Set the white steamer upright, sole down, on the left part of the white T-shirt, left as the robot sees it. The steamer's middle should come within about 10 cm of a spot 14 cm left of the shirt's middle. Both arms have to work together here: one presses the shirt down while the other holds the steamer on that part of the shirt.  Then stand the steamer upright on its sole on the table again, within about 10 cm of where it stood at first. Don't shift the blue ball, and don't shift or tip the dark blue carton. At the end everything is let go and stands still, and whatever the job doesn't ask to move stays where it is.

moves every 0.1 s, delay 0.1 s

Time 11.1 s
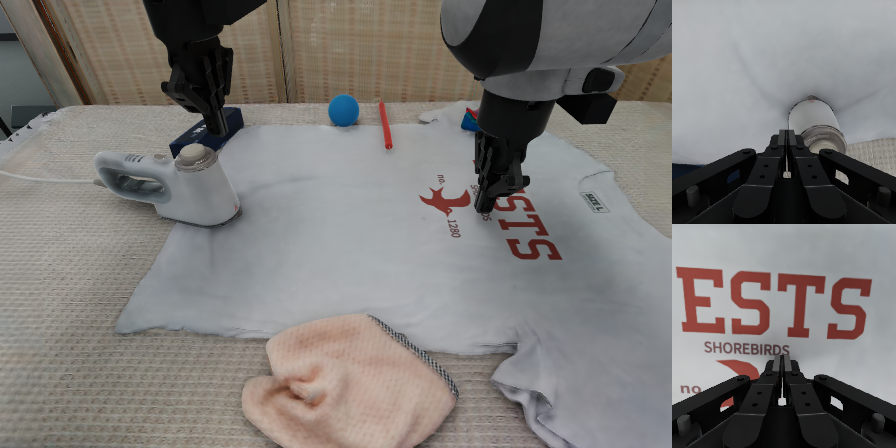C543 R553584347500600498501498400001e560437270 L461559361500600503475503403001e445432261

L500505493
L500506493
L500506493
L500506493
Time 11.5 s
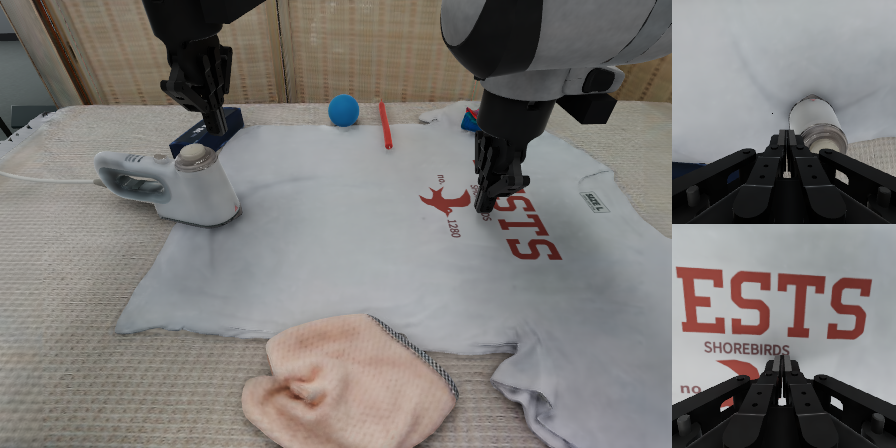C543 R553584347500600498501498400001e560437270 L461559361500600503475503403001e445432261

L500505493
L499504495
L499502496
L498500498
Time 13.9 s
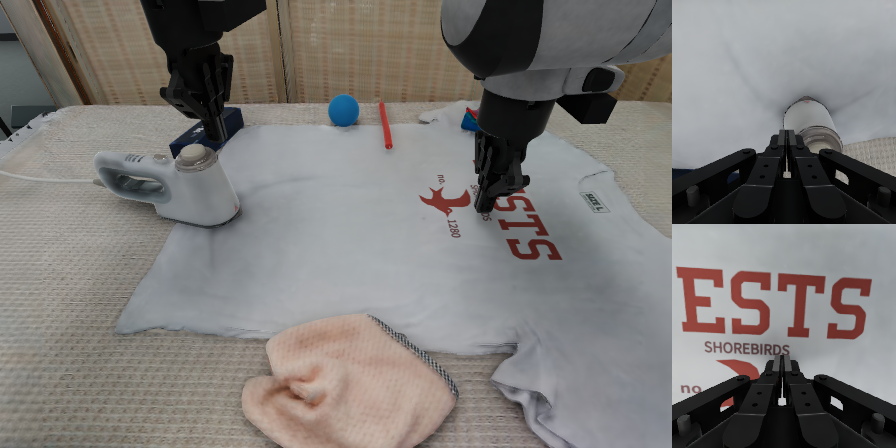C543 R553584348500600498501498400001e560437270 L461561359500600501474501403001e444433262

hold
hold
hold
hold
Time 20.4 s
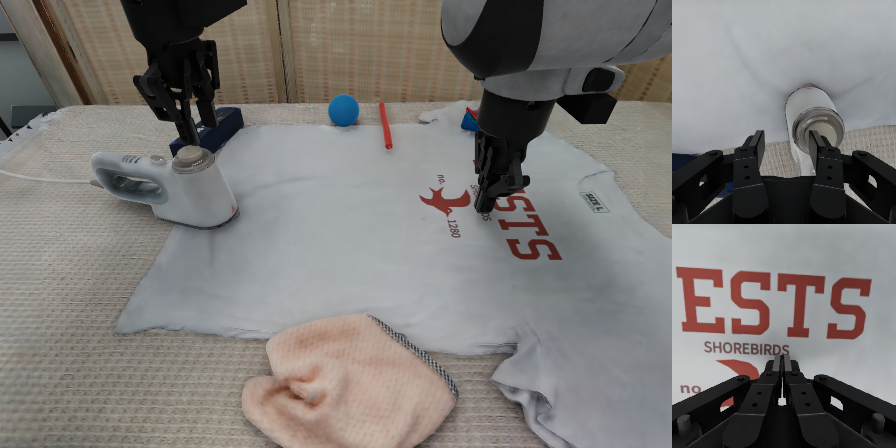C543 R553584347500600498501498400001e560437270 L453559360500600502476502403047e443432261

L462496484497498499532
L472498485497499499519
L481498486497500498506
L486498488497501498500
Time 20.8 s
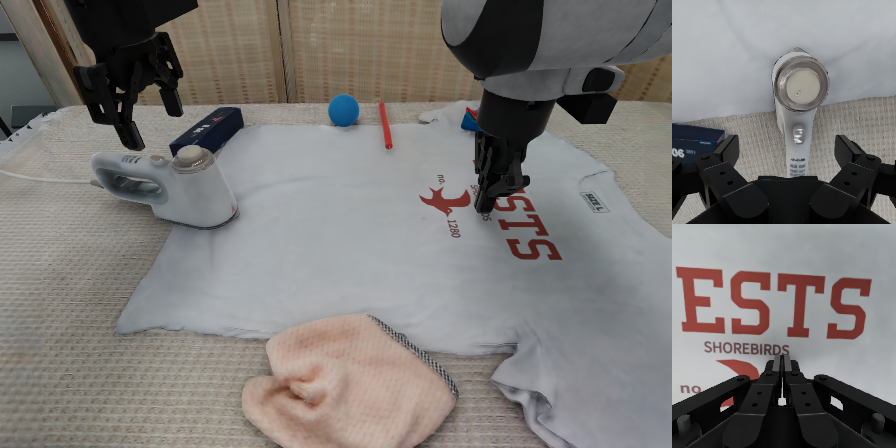C543 R553584347500600498501498400001e560437270 L441560358499600501480501402085e440431260

L488497489497501498500
L487497489
L491496490
L494496491
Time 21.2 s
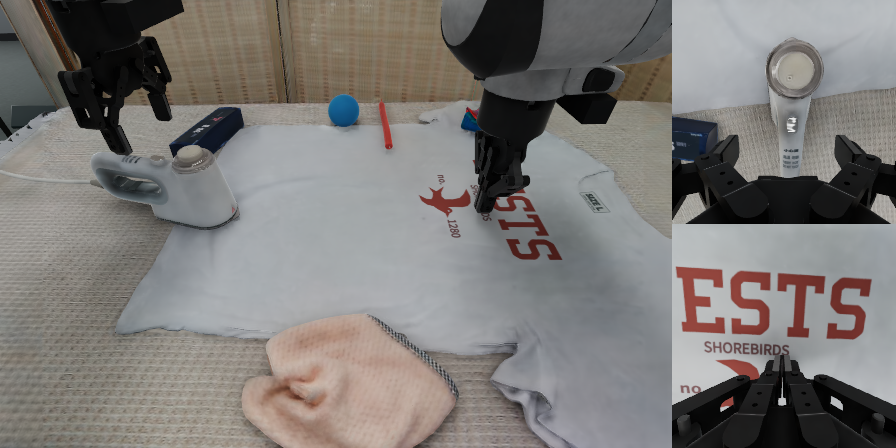C543 R553584347500600498501498400001e560437270 L437561357500600500480500402085e439431260

L497495492
L499495492
L499495492
L499495492
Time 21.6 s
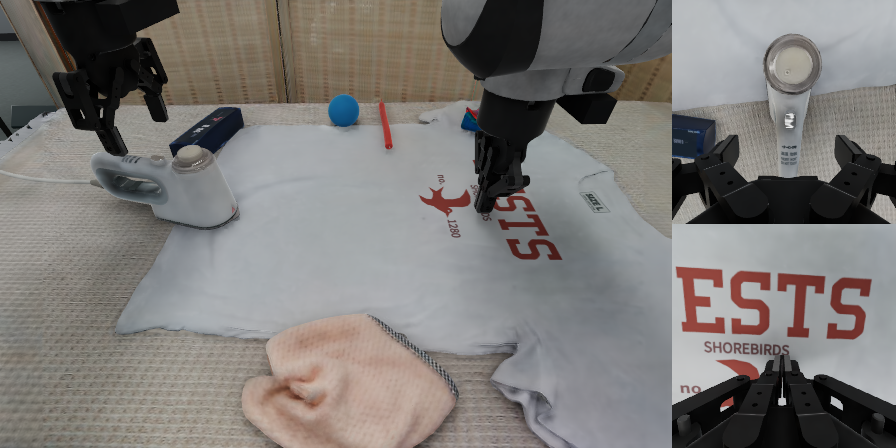C543 R553584347500600498501498400001e560437270 L437561357500600500480500402085e439431260

L499495493
L499495495
L501496496
L502498498
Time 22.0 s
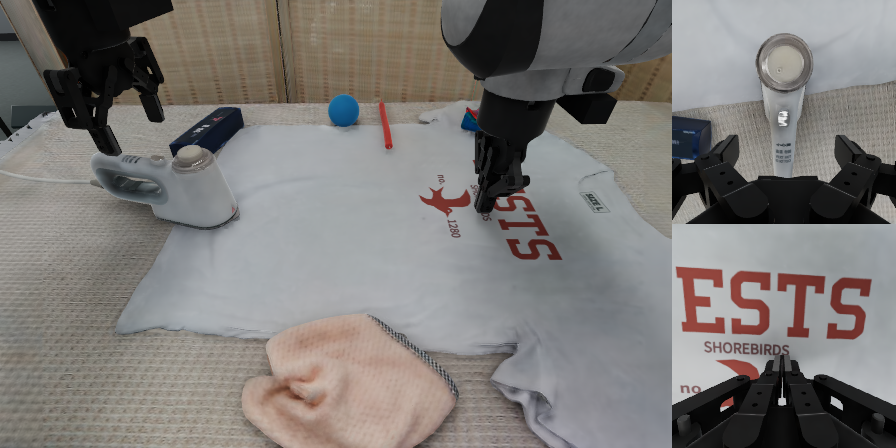C543 R553584347500600498501498400001e560437270 L436560355501600498479499402085e438431259

L503500499
L502501500
L501502501
L499502501
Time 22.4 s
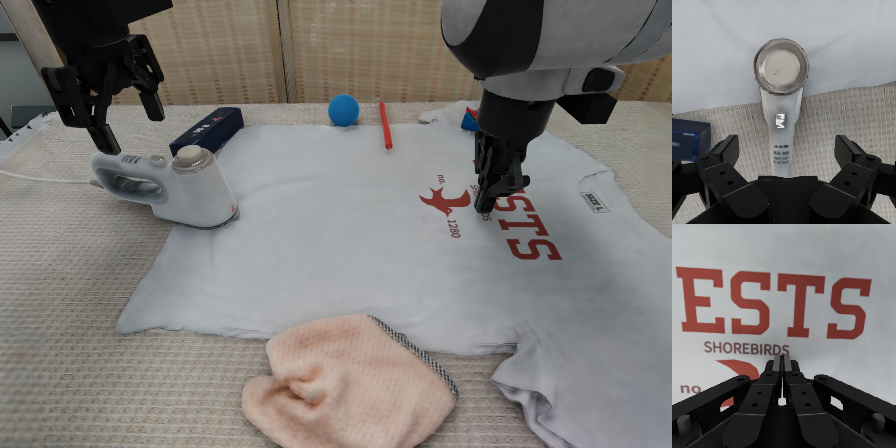C543 R553584347500600498501498400001e560437270 L437559355501600498479499402085e438430258

L499501501
L499501502
L500501502
L500501502
L500501502
L500501502
L500501502
L500501502
L500501502
L500501502
L500501502
L500501502
L497509504501499501500
L494517506
L491525508502500501500
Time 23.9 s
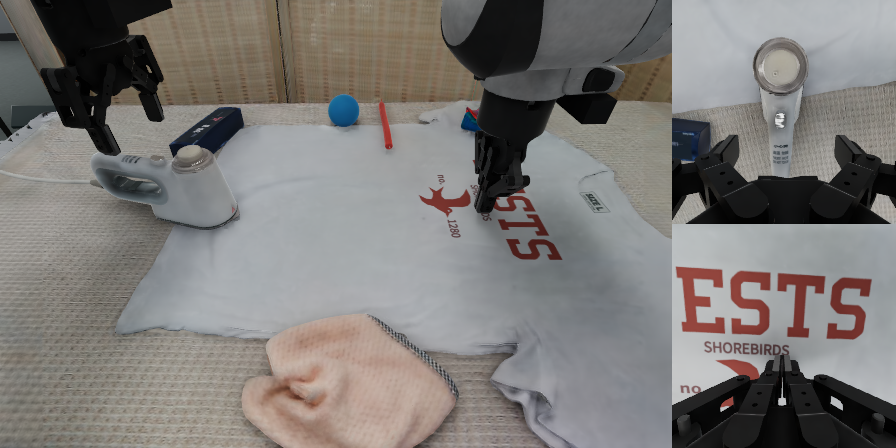C543 R553584347500600498501498400001e560437270 L436559355501600499479499402085e438431258

L489532508
L491533507
L493531505
L496527505
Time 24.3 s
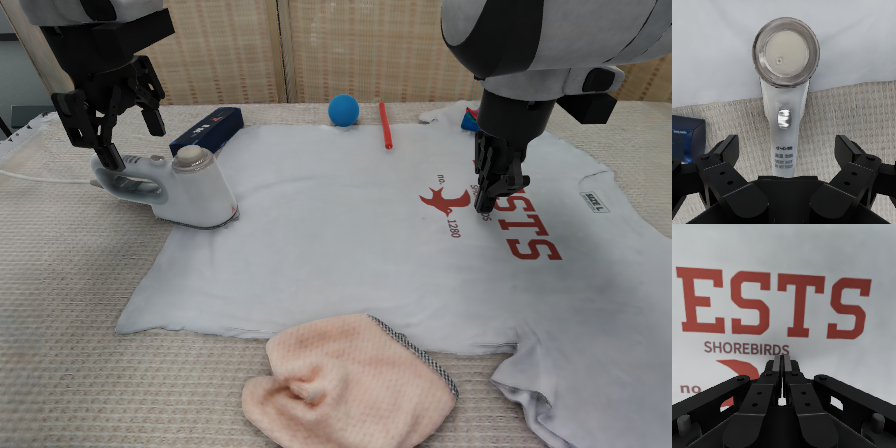C543 R553584347500600498501498400001e560437270 L434567356500600500480500402085e438433263

L498524505
L499516505
L499509505
L500504505
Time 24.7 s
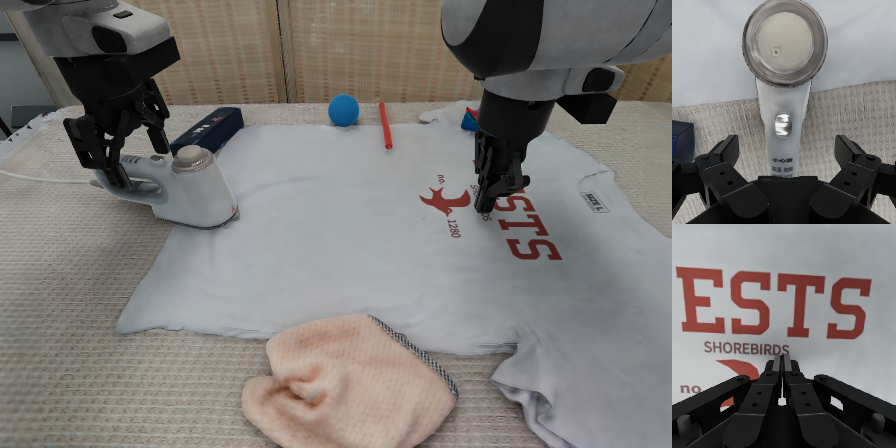C543 R553584347500600498501498400001e560437270 L433573356500600499480499402085e438435267

L500502505
L500501506501502500460
L500502505501502500460
L500502505501501500460
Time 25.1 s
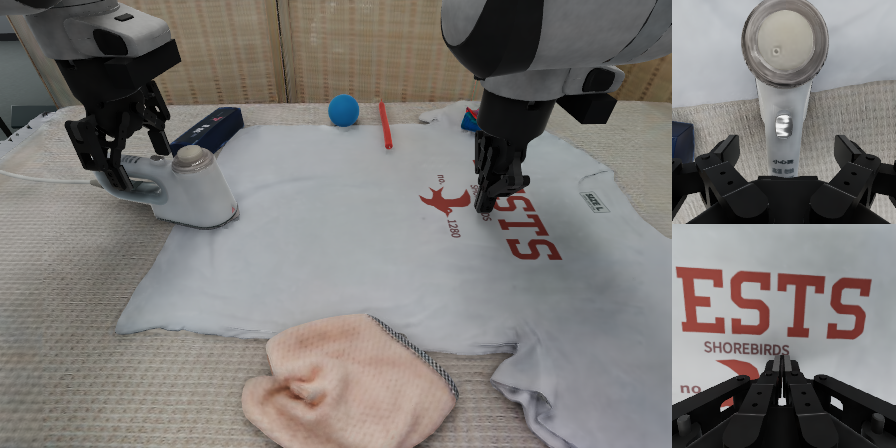C543 R553584347500600498501498400001e560437270 L433573356500600500480500402076e438435267

L500503503500501500460
L500503502500500500460
L500502501500500500460
L500501501500500500467
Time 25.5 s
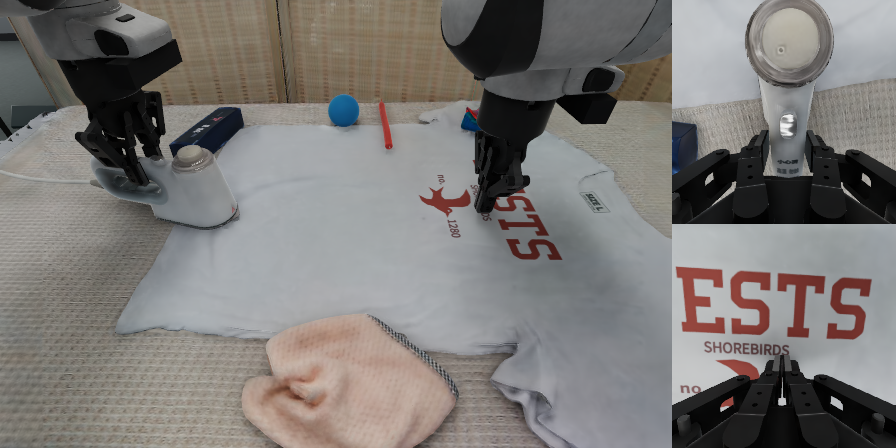C543 R553584347500600498501498400001e560437270 L433574357500600500479500402031e438436268

L500501500500500500472
L500501500500500500472
L500501500500500500472
hold
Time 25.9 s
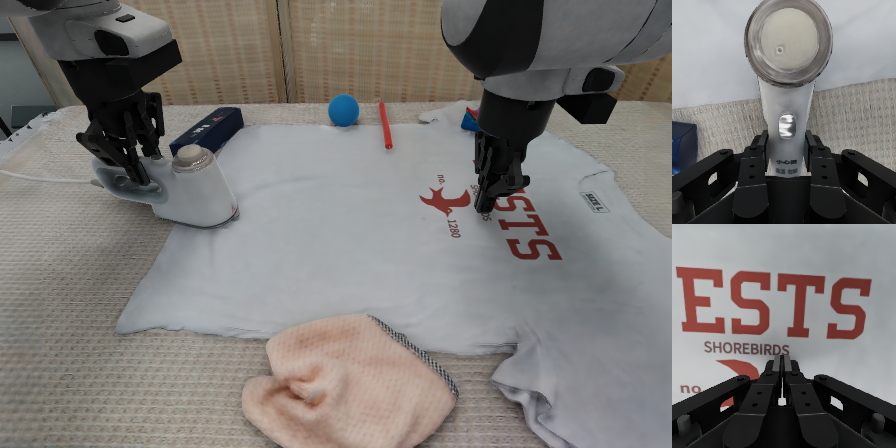C543 R553584347500600498501498400001e560437270 L433574357500600500479500402029e438436268

hold
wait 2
L500493500
L500486500
L500475500
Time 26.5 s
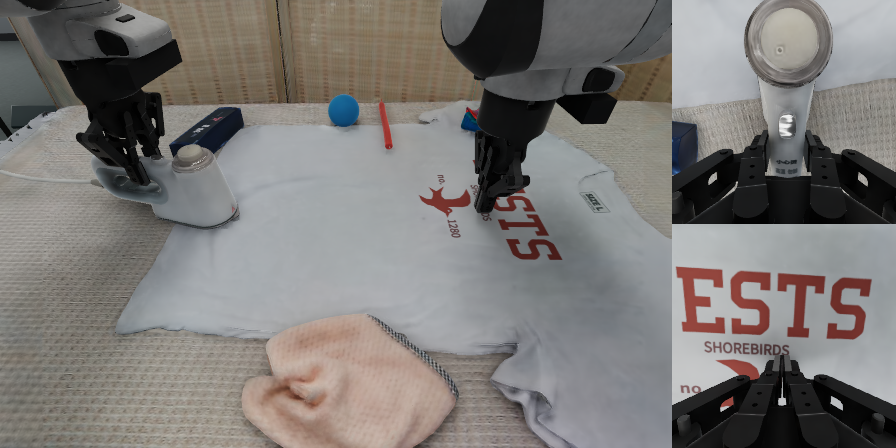C543 R553584347500600498501498400001e560437270 L433574357500600500479500402029e438436268

L500464500
L500459499
L500455497
L500460494
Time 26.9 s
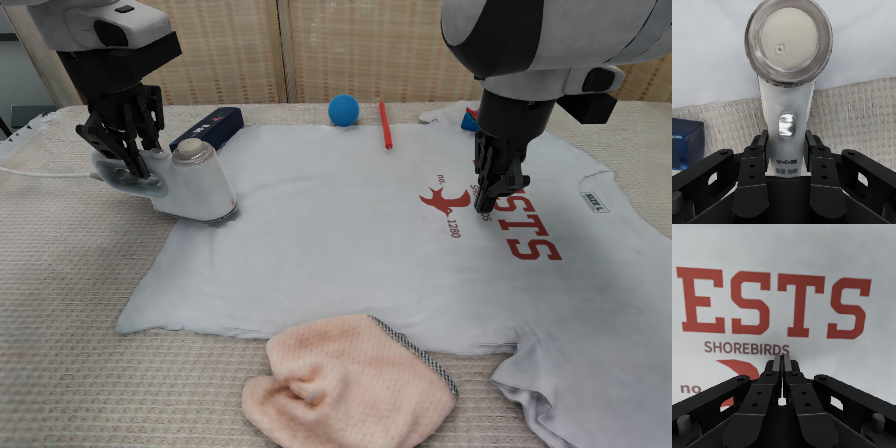C543 R553584347500600498501498400001e560437270 L433571359500600500479500402029e438435267

L499466492
L499473491
L499477490
L499478490
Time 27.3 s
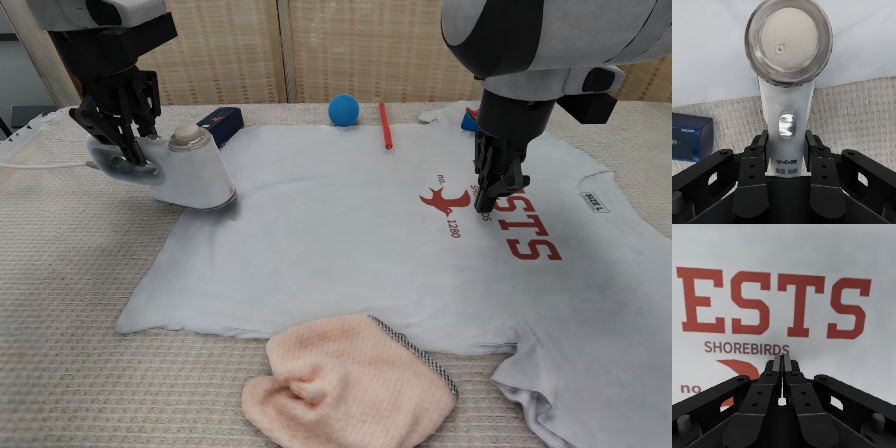C543 R553584347500600498501498400001e560437270 L433567360501600501479501402029e438434265

L499478490
L499479492
L499481495
L498486496
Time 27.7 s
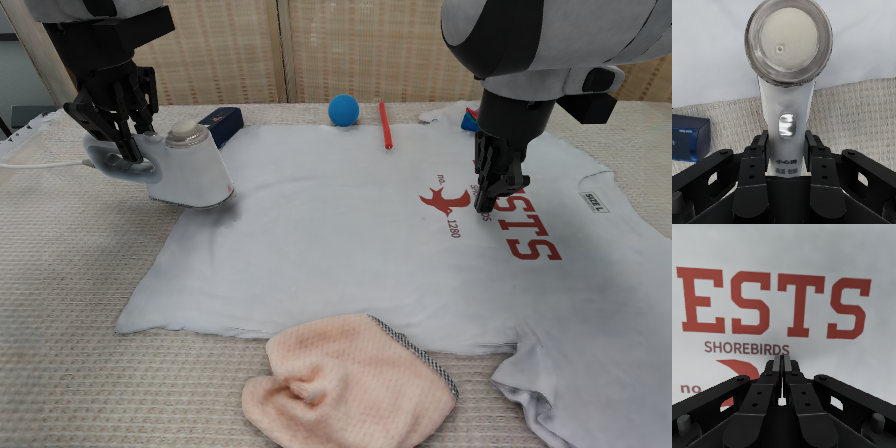C543 R553584347500600498501498400001e560437270 L434565358501600499479499402029e438433263

L498492497
L498498498
L499502500
L500504502
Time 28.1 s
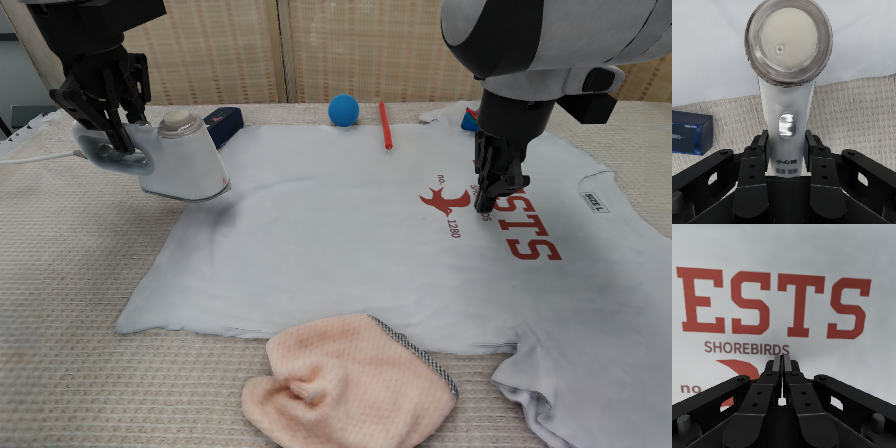C543 R553584347500600498501498400001e560437270 L433561357500600500478500402029e438431260

L500503503
L500503504
L500503504
L501503504
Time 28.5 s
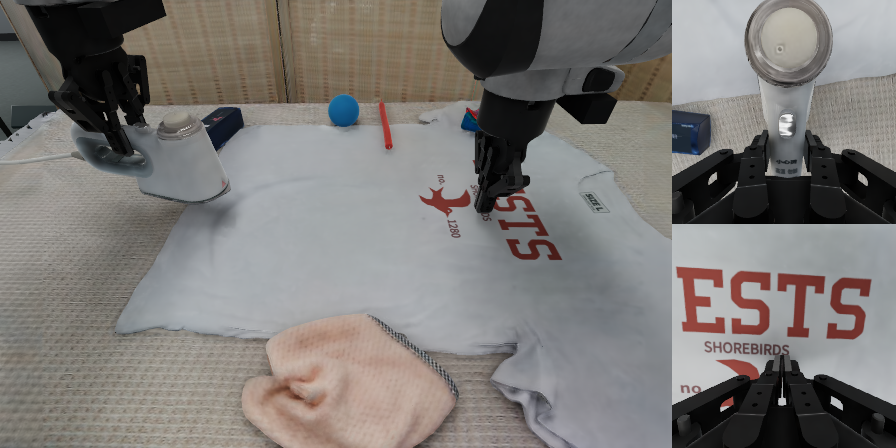C543 R553584347500600498501498400001e560437270 L433561356500600500479500402029e438431260

L501503504
L501503504
L500502504
L500502504
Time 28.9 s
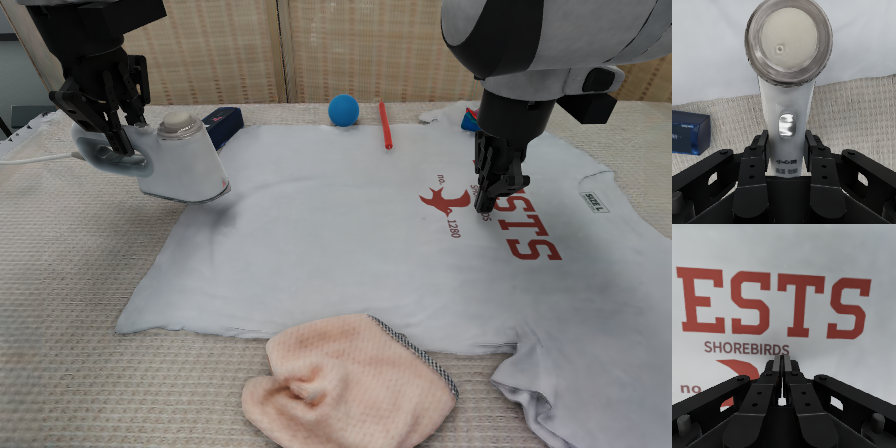C543 R553584347500600498501498400001e560437270 L433561356500600500479500402029e438431260

L500502504
L500502504
R500502501 L509501503
R500504501 L519500503
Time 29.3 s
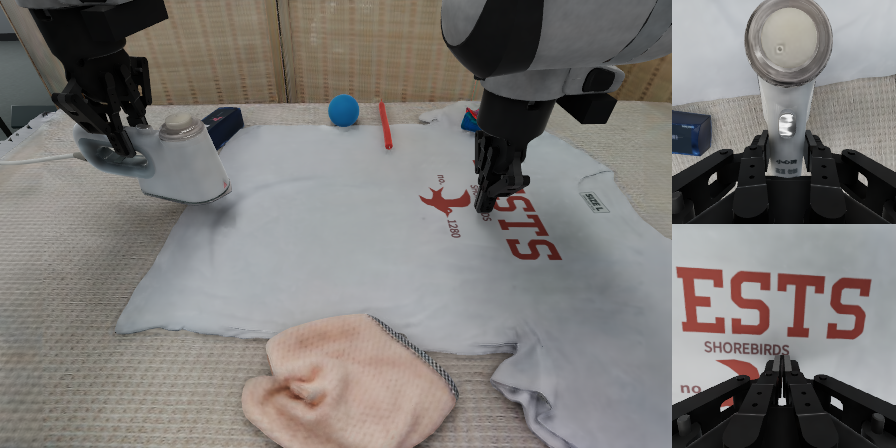C543 R553584347500600498501498400001e560437270 L433562357500600500479500402029e438431260

R500505502 L537499503
R500507502 L551499502
R500508503 L567499502
R500509503 L576499502
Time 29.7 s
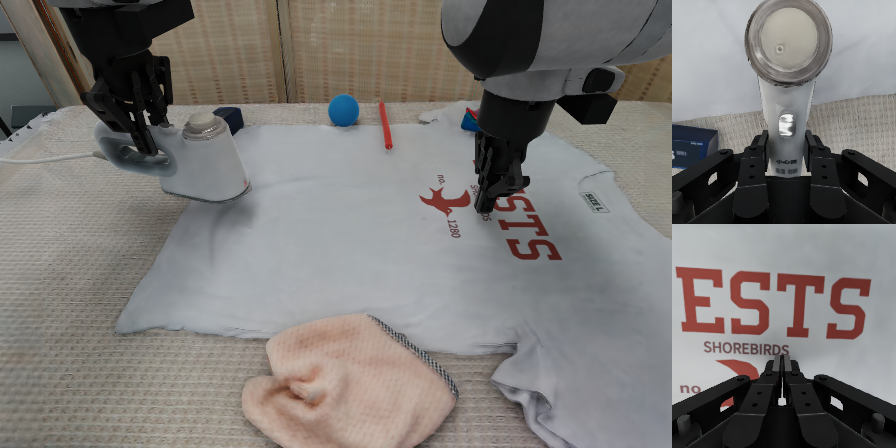C543 R553584347500600498501498400001e560437270 L443562357499600500479500402029e441432261

R500510504 L579499502
R500510504 L579499503
R500511505 L571500503
R500512505 L565500503
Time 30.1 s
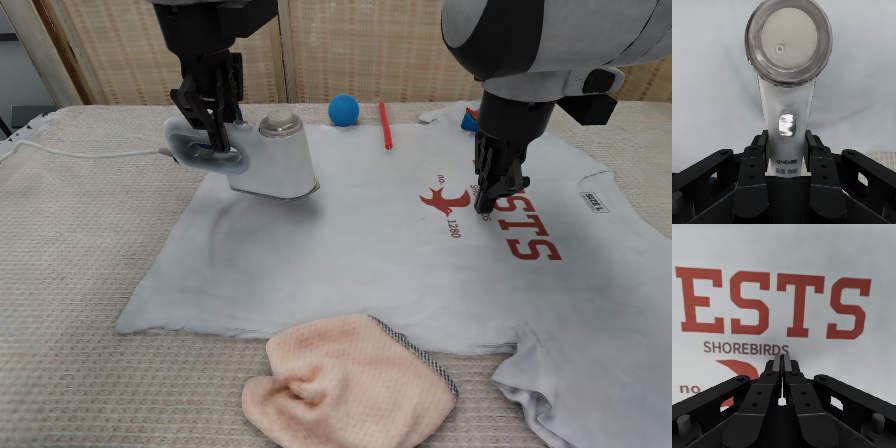C543 R553584347500600498501498400001e560437270 L467562358500600502479502402029e446433262

R500513505 L553500502
R500514506 L545501502
R500514506 L534505502
R500514506 L526510501
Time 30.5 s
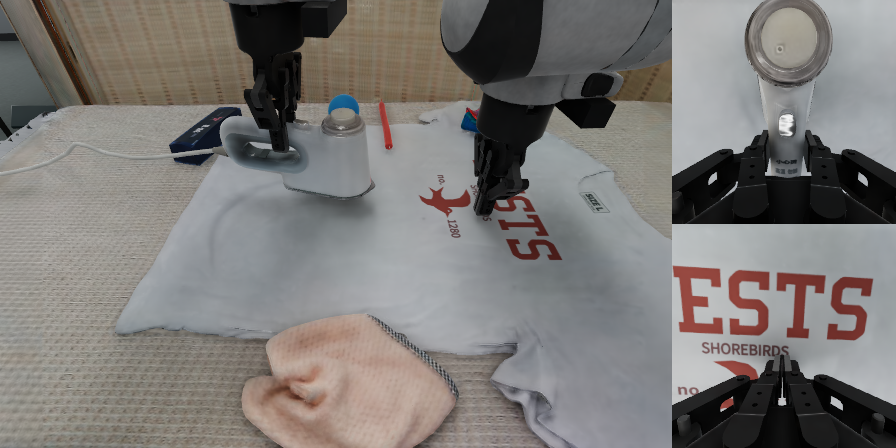C543 R553585347500600499501499400001e560437271 L485563359500600502479502402029e451435265

R500512507 L517514501
R500511507 L510517500
R500510507 L505516501
R500509507 L503514502
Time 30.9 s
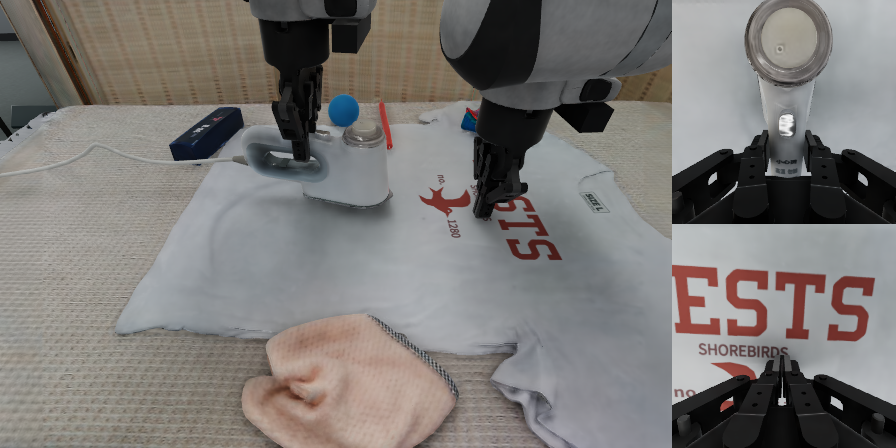C543 R553586347500600498501498400001e560438272 L490567359499600500479500402029e454438268

R500509507 L503510502
R500508507 L503508502
R500507507 L502505502
R500505505 L502504501
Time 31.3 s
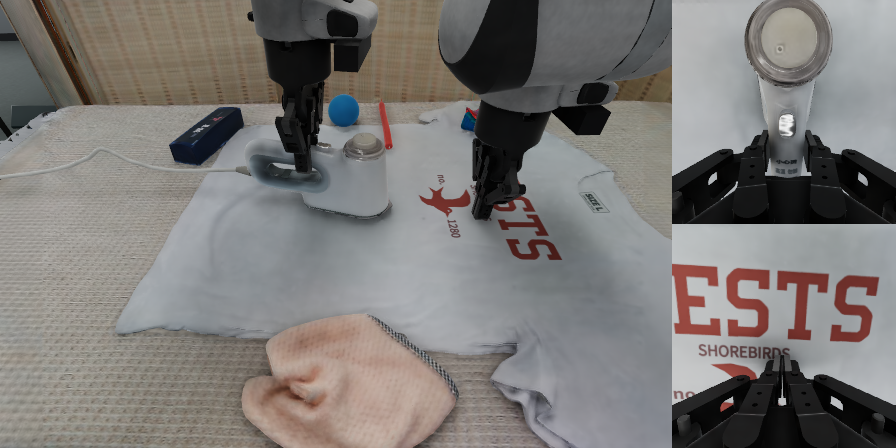C543 R553587348500600499501499400001e560438272 L490571359499600500479500402029e455440271

R501505504 L502504501
R501505503 L502504501
R501505503 L502505501
R500505503 L502505501
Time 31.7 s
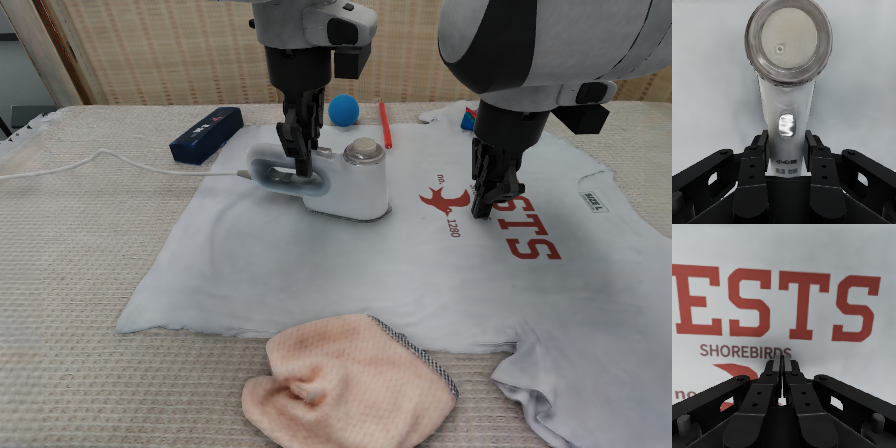C543 R553587348500600499501499400001e560438273 L490573359499600500479500402029e455440271

R500505503 L502506501
R500505502 L502508501
R500505502 L502508501
R500505502 L502508500
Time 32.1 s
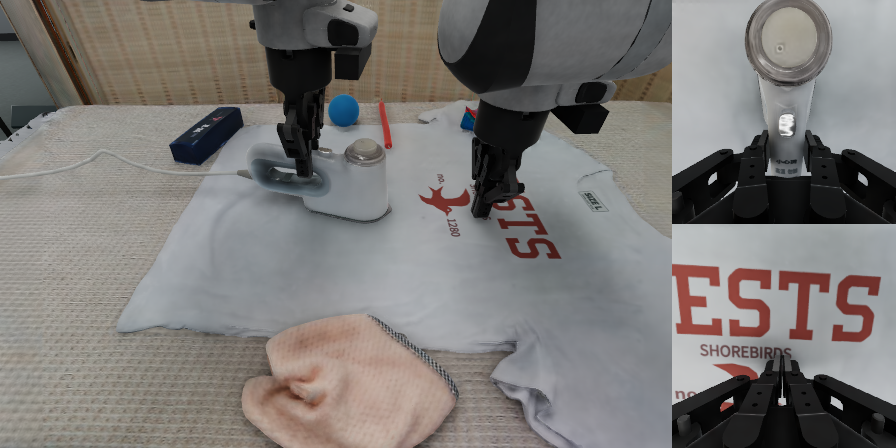C543 R553587348500600499501499400001e560438273 L491573359499600500479500402029e455441271

R500505502 L502508500
R500505502 L502508500
R500505502 L502508500
R500505502 L502508500
R500505502 L501508500
R500505502 L501508500
R500505502 L501508500
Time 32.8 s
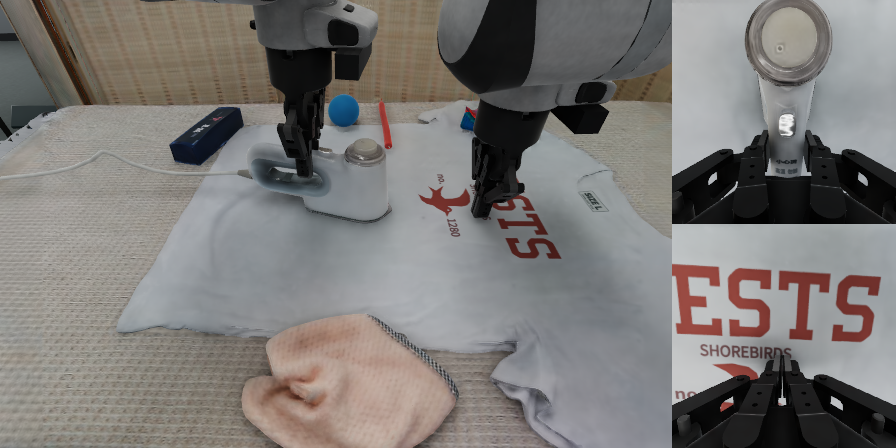C543 R553587348500600499501499400001e560438273 L491573359499600500479500402029e455441272

R500505502 L501507500
R500505502 L501507500
R500505502 L501507500
R500505502 L501507500
R500505502 L501507500
R500505502 L501507500
R500505502 L501507500
R500505502 L501507500
R500505502 L501507500
R500505502 L501507500
R500505502 L501507500
R500505502 L501507500
R500505502 L501507500
R500505502 L501507500
R500505502 L501507500
R500505502 L501507500
R500505502 L501507500
R500505502 L501507500
R500505502 L501507500
R500505502 L501507500
R500505502 L500498500
R500505502 L499489500
R500505502 L492478500
R500505502 L485468499
R500497502 L471465498
R500488502 L459463495
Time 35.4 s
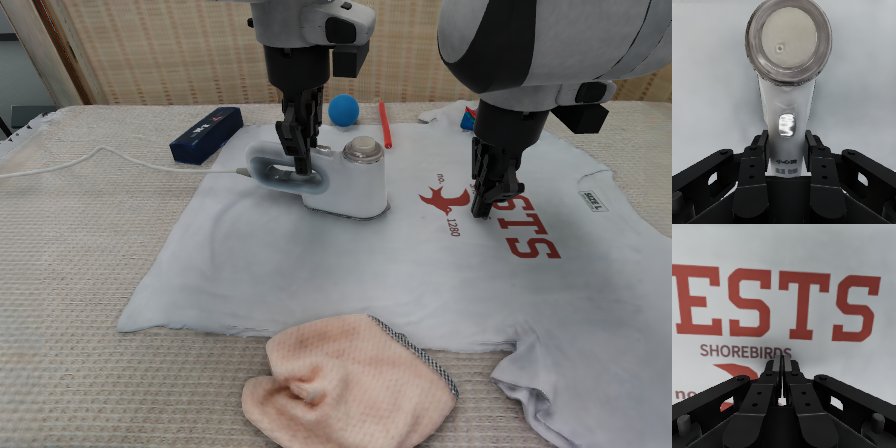C543 R553587349500600499501499400001e560438273 L489572360500600501479501402029e454440271

R501473500 L443467490
R501459497 L431472485498503500490
R503446490499500500540 L421477481498503500490
R505437484499500500540 L416480479498503500490
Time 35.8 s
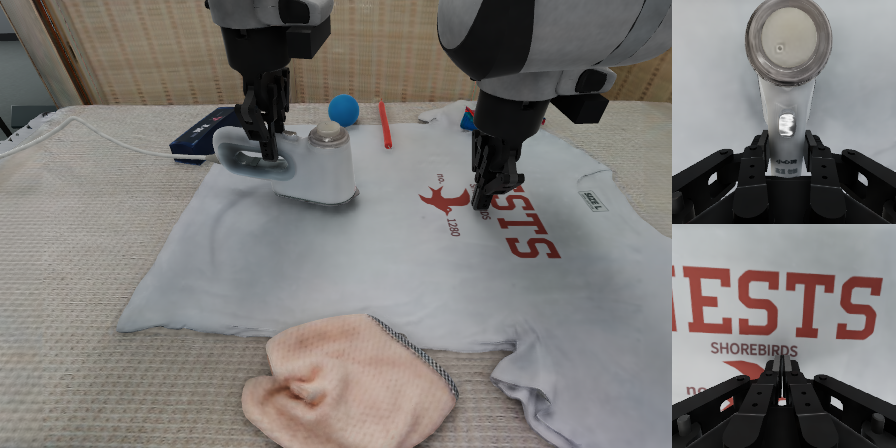C543 R553583350500600499501499400002e560437271 L476568363499600501479501402029e450438270

R508430474500500500540 L416480478
R510429464500500501540 L419480479
R511433457500500501540 L422480480500502498490
R512439453499499501540 L424481481501502497490
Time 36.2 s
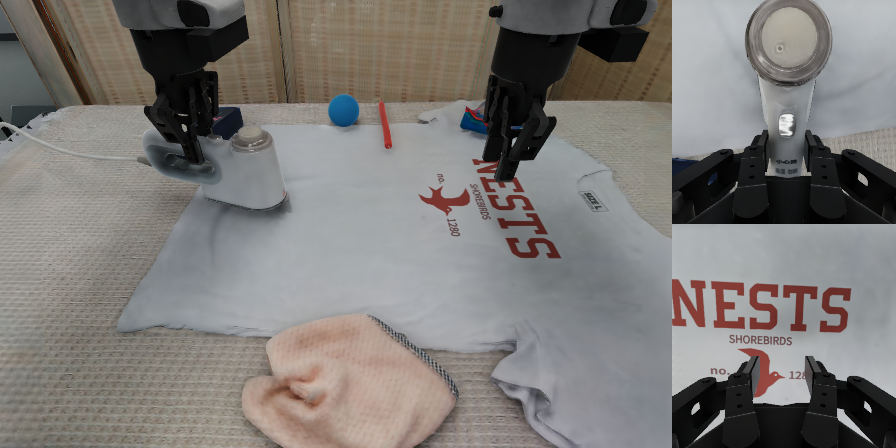C543 R555567349501600499500499400047e561431259 L450568361497600499478499402029e442436267

R509451457499499502532 L426482482501502497490
R507462462500498502519 L427482482501502497490
R504476471500498503506 L433482483501502496490
R502486477499497503500 L440482484501502496490
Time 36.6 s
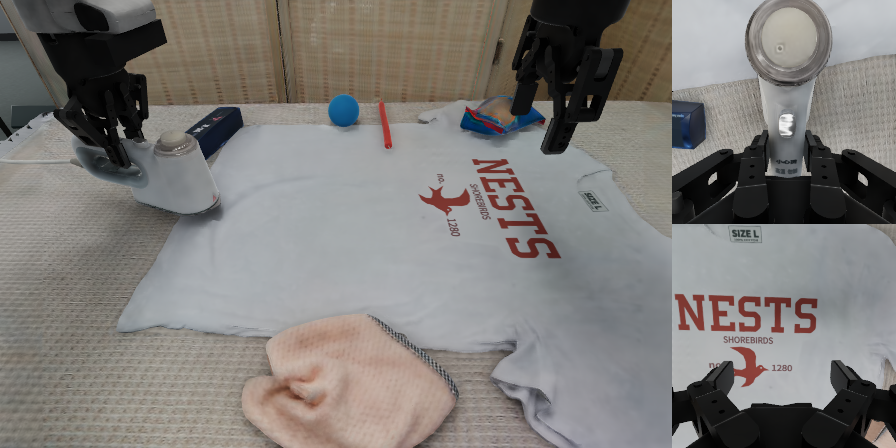C543 R558553342502600499499499400085e561425244 L425568359496600499477498403029e436435266

R500493481499497503500 L451483485501501496490
R499495483499497503500 L460483487501501496490
R499495484499498503500 L471487489501501495490
R499495485499498503500 L477491492501501495490
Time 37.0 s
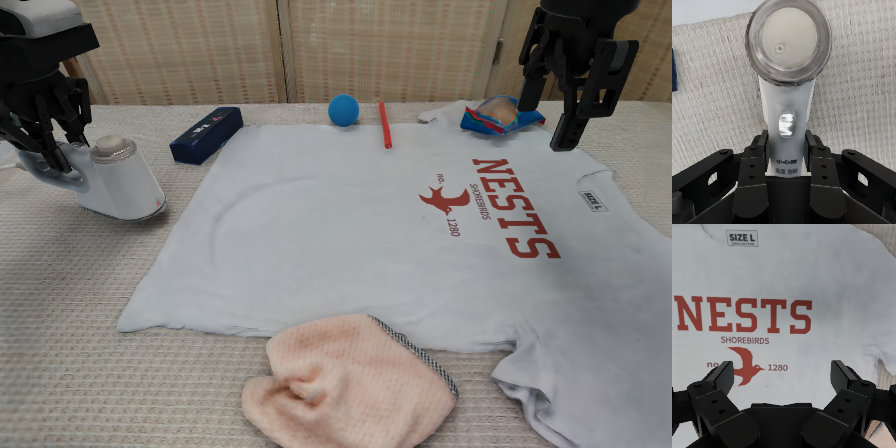C543 R558552340502600499499499400085e562425241 L407568357496600499476498403029e431435266

R499494486499498503500 L484496494501501496490
R498494489 L489501495501501496490
R498495493 L494505497501501496490
R497497497 L497507497501500496490
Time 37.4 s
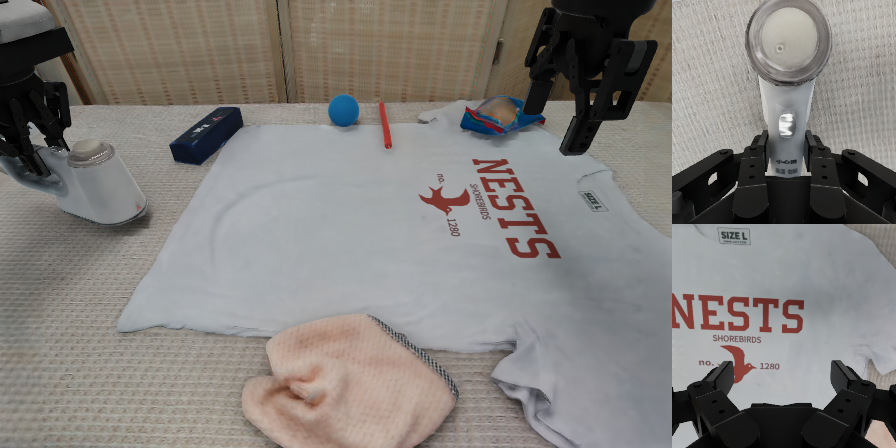C543 R559551337500600498501498400085e562424239 L402569355496600499475498403029e430435266

R498500500 L499505497501500496490
R499502502 L500503498501500496490
R500503503 L500500498501500496490
R501503503 L500497498501500496490
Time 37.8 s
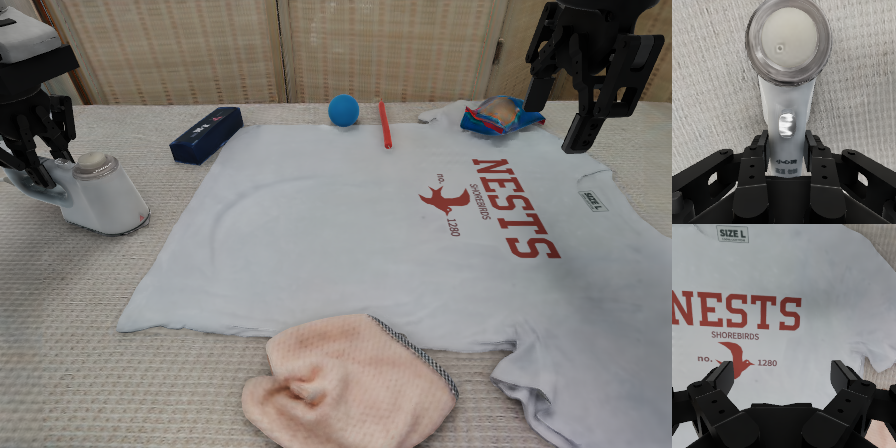C543 R558550336500600499501499400085e562424236 L401573355497600499475498403029e429437269

R500503503 L500498498501500497490
R500503503 L500500498501500497490
R500503503 L500502498501500497490
R500503503 L500503497501500497490
